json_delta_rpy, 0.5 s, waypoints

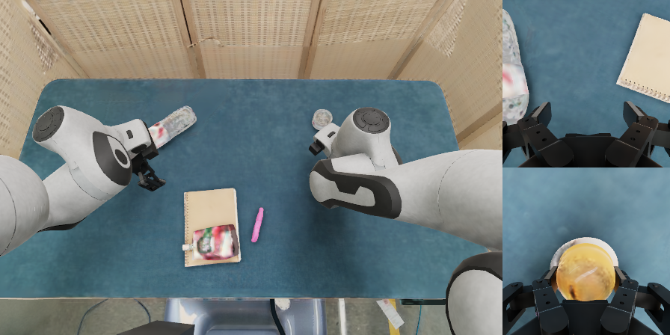R 534 -211 28, 0 0 -100, 71 -71 0, 60. L 485 277 105, 16 -24 -96, -85 -53 -1, 85. Camera 214 -11 851, 37 4 -93, 10 -100 0

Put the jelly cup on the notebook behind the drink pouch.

{"right": {"position": {"x": 0.2, "y": 0.2, "z": 46.4}, "rotation": {"roll": 0.1, "pitch": 0.0, "yaw": -0.1}}, "left": {"position": {"x": 67.3, "y": 44.4, "z": 7.7}, "rotation": {"roll": -5.7, "pitch": -3.2, "yaw": 7.5}}}
